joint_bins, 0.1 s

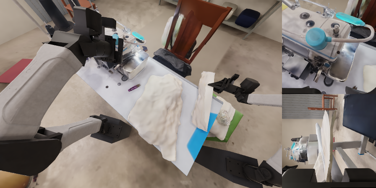R joints 1 141 75 40 -64 65, 469 -220 14, 38 91 -20, -7 -19 -98, 11. L joints 0 72 72 -41 -1 -1, 338 406 232, 75 2 -66, 3 -100 0, 74. Camera 33 181 586, 38 10 -92, 26 -96 0

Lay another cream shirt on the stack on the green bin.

128 128 129 128 130 129 0 128 128 128 128 128 128 255
